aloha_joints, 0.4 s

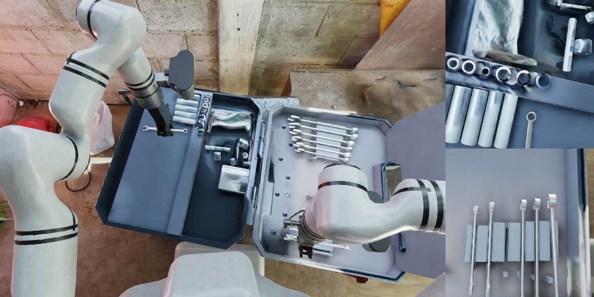R joints 97 40 -152 -124 -49 -79 356, 137 -196 84, -17 -13 -98, -98 13 16, 4. L joints -97 -80 121 25 92 108 -117, 414 142 102, -7 -7 -99, -100 -6 8, 17. Camera 152 0 705, 33 -1 -94, 1 -100 1
[-1.684, -1.404, 2.120, 0.432, 1.611, 1.890, -2.035, 0.27, 1.696, 0.705, -2.659, -2.161, -0.859, -1.376, 6.217, 0.06]

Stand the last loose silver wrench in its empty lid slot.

[-1.676, -1.405, 2.153, 0.462, 1.655, 1.838, -1.959, 0.26, 1.707, 0.720, -2.789, -2.220, -0.904, -1.263, 6.239, 0.00]
